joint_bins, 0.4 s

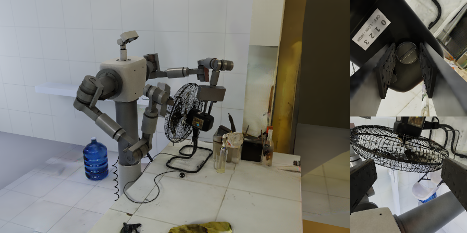R joints 150 -83 -80 -105 91 127 72, 354 -151 463, 0 86 -50, 0 -50 -86, 70. L joints -9 91 -1 -50 76 -104 2, 495 141 346, -18 4 -98, 80 59 -13, 24. Camera 941 -1678 998, -32 88 -34, 94 34 0

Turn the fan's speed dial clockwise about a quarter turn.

128 128 128 128 128 128 128 190 128 128 128 129 129 128 129 108
